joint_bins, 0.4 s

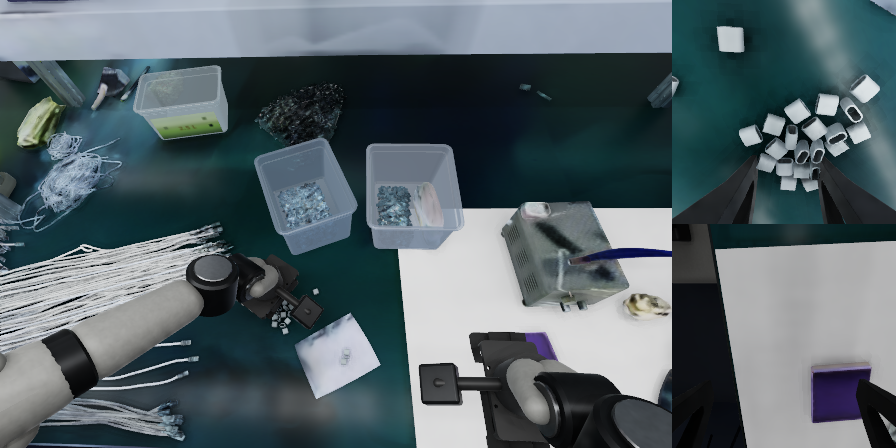R joints -53 73 -75 -142 -6 58 -58, 289 -179 149, -5 1 -100, 100 -1 -5, 89. L joints -50 36 -73 -79 -25 5 -60, 457 155 12, 0 0 -100, -84 54 0, 37. Camera 259 10 669, 49 4 -87, 3 -100 -3

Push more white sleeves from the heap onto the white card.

128 128 128 128 128 128 128 253 128 128 128 128 128 128 128 84
